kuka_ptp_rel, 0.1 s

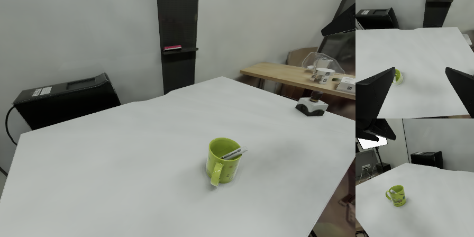R joints -1 74 77 -43 0 1, 373 -9 363, 76 -3 -64, -4 -100 0, 86. Camera 286 378 381, 69 -45 -56, -55 -83 -2

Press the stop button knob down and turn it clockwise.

PTP_REL {A1 -2.91, A2 3.95, A3 2.26, A4 1.21, A5 0.03, A6 0.11}
